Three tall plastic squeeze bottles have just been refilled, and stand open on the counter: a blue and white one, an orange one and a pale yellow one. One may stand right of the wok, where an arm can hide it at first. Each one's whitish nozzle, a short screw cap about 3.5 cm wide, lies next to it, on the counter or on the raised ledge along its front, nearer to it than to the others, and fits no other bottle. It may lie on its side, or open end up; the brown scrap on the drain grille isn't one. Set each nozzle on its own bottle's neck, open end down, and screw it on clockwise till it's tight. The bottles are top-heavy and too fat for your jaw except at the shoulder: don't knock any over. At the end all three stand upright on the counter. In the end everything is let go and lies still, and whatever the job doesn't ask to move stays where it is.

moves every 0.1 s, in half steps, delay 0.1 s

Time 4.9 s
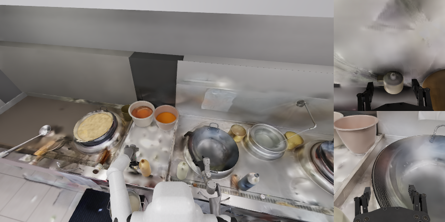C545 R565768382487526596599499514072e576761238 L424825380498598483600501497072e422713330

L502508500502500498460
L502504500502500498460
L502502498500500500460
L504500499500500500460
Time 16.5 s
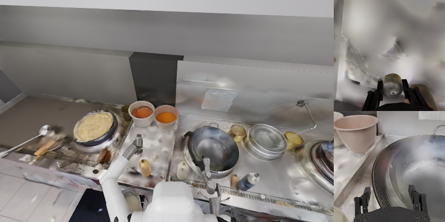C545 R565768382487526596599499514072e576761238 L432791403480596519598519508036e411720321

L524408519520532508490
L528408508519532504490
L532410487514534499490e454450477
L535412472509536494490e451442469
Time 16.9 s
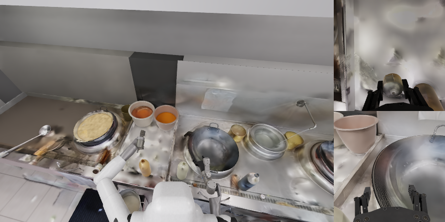C545 R565768382487526596599499514072e576761238 L437774405481591536596525488036e405712319

L530424449498534492490
L532434430490532490490
L529452431484524493490
L522464438483518497490
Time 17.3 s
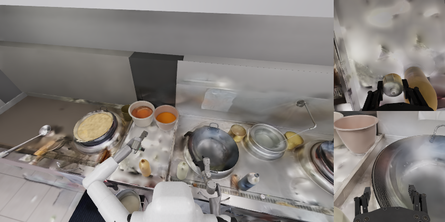C545 R565768382487526596599499514072e576761238 L444761393496594534592516465036e396701313

L513470446484514501490
L509476453484510501490
L508484462484508501490
L508488468486506503490
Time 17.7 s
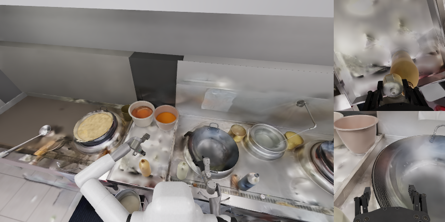C545 R565768382487526596599499514072e576761238 L449757381501598521589509454036e396684311

L503488475489506504490
L501490484493504504490e522444498
L498494490493502504490
L502500489490504502490
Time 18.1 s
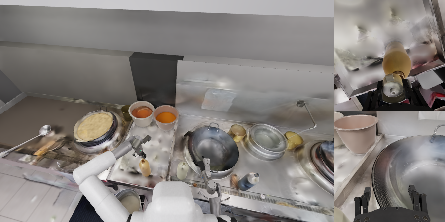C545 R565768382487526596599499514072e576761238 L450756376501599512587505451036e400671311

L500500492490504502490
L498500492492502502490
L497500495493502504490
L500500492492502502490
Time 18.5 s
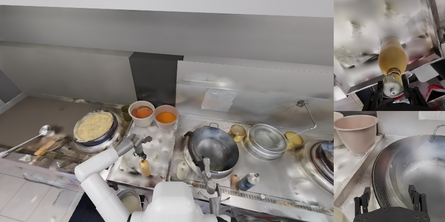C545 R565768382487526596599499514072e576761238 L451756373501600505586502448036e406664312

L501498494494502501490
L499500496
hold
hold
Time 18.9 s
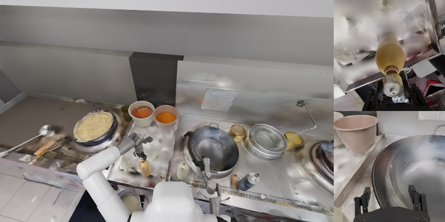C545 R565768382487526596599499514072e576761238 L451757372501600501585500447036e409660313

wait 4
L498502498498500500490
L497506495
L495508495
L497510496
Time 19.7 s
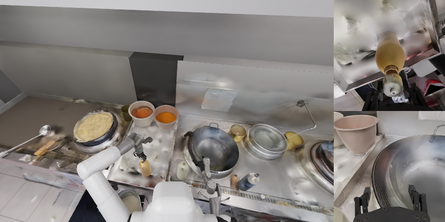C545 R565768382487526596599499514072e576761238 L451758371500600500585500447036e410660313

L498512498
L498512498
L498512498
L498512500
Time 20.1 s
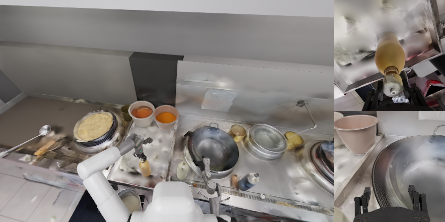C545 R565768382487526596599499514072e576761238 L451759371500600500585500447036e409661314

L498514498
L500510500
L500510498
L498510500
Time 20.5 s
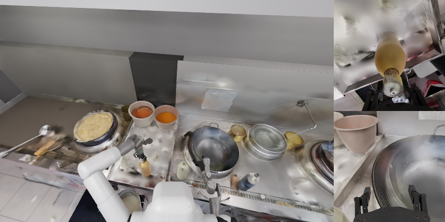C545 R565768382487526596599499514072e576761238 L451761371500600500585500447036e409662314

L498510498
L500510498
L500510500
L498512498
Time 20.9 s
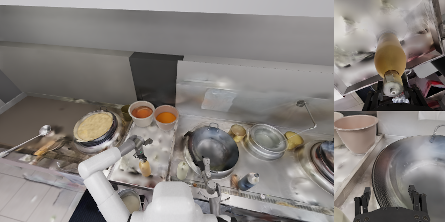C545 R565768382487526596599499514072e576761238 L451763371500600500585500447036e409662315

L498512500
L500510500
L500508500e493514504
L498508500e490516502
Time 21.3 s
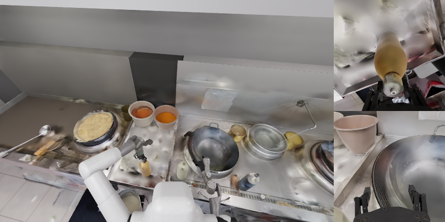C545 R565768382487526596599499514072e576761238 L450765371500600500585500447036e409663315

L500508500
L500500500
hold
hold
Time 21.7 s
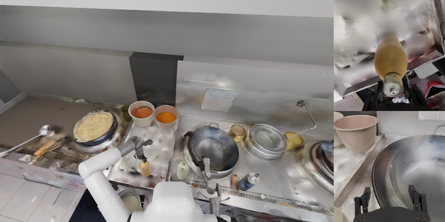C545 R565768382487526596599499514072e576761238 L450765371500600500585500447036e408665315

hold
L500500498500514500490
L500502498500528500490
L503506495500532498490
L503506495500532500490
L502506498498540500490
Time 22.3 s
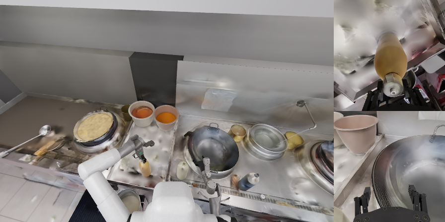C545 R565768382487526596599499514072e576761238 L450765371500600501573501431036e406667315

L500508498498552498490
L502508498500556498490e510482498
L500506492498556500490
L501506487496556501490
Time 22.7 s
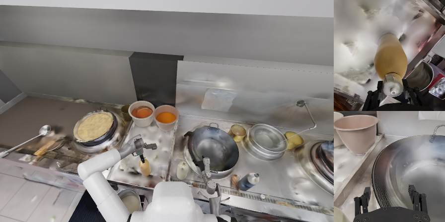C545 R565768382487526596599499514072e576761238 L451765372501600503537502407036e407666314

L499506486496554501490e493506497
L497508486496554501490e481522498
L504510489496554499490
L500510490496554501490
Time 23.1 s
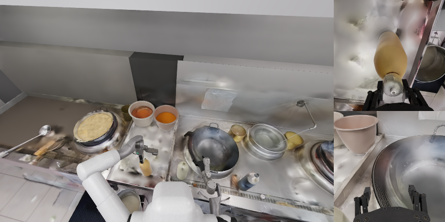C545 R565768382487526596599499514072e576761238 L452765372501600502496502400036e406665314

L494510491496554503490e481524498
L491508494498554502490e475534497
L501510494498552498490
L499508496498554500490
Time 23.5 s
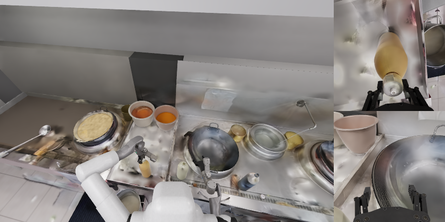C545 R565768382487526596599499514072e576761238 L451765371500600501460501408036e404668313

L501506496498554498490
L498506492498554498490e485520497
L496508491498554500490e485524497
L500508492496554501490
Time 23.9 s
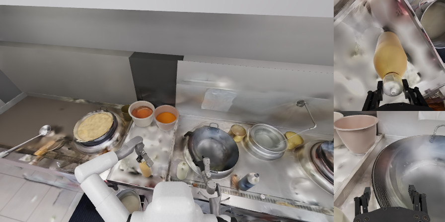C545 R565768382487526596599499514072e576761238 L451765371501600501426502432036e402669312

L499508494496554501490
L495508497498554500490
L495508497500554500490
L495508497500554500490
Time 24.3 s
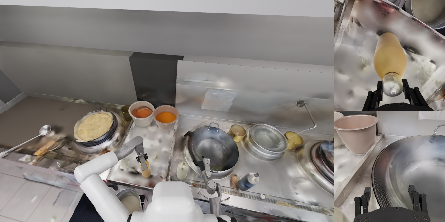C545 R565768382487526596599499514072e576761238 L452765371501600501404501474036e402671313

L495508497498552500490
L495506497498552500490
L498506498498554500490
L500506498498554500490
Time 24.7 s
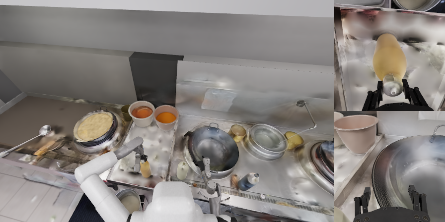C545 R565768382487526596599499514072e576761238 L451766370500600500400500510036e401673313

L502506500500554498490e486540503
L502508500500554498490e494518501
L502510498498552498490
L495510495498552500490
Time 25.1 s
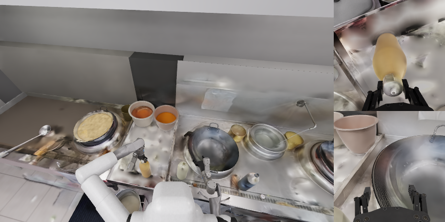C545 R565768382487526596599499514072e576761238 L452766371501600501412500548036e400676313

L493506493498560502490e523456503
L492506489496566503490e515474501
L495506487495572503490
L496508482495574503490
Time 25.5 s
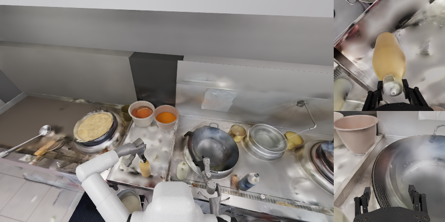C545 R565768382487526596599499514072e576761238 L451766372501600503433499574036e404669314

L496506480493574504490
L496506480492542502490
L495508487496508501490e490514500
L496510489e485520499
